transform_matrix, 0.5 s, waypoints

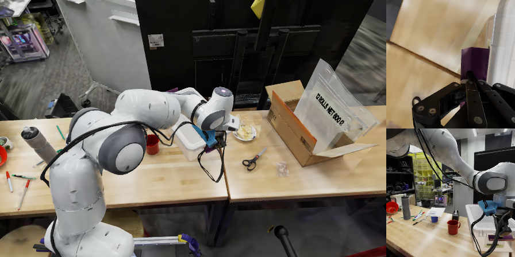R 432 -431 138, -2 2 -100, 89 46 0, 0. Camera -181 -277 976, 66 -5 -75, -7 -100 1
matrix: -0.458 0.889 -0.016 0.432 0.888 0.459 0.023 -0.431 0.028 -0.004 -1.000 0.138; gripper: 0.000

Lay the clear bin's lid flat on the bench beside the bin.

matrix: -0.467 0.884 -0.009 0.436 0.884 0.468 0.006 -0.441 0.009 -0.005 -1.000 0.144
